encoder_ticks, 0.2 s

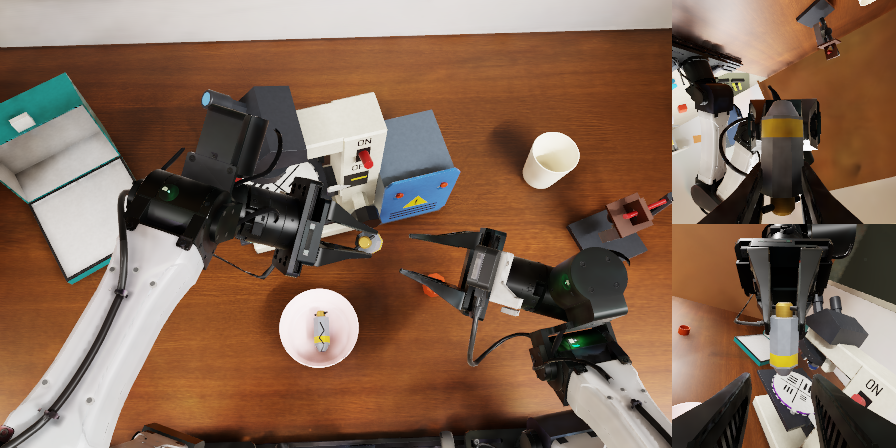R joints 8 56 18 41 -64 -19, 224 -63 272, 30 95 3, 88 -29 38, 40. L joints -21 83 75 -54 61 -96, 236 -1 297, -12 -90 -41, 87 -30 39, 24. Camera 24 44 888, 37 -3 -93, -4 -100 1
2138,2690,2258,2516,1317,1836,40,1812,2987,2904,1432,2744,955,24

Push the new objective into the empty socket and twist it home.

2194,2720,2275,2523,1377,1823,41,1811,2988,2904,1432,2744,955,13
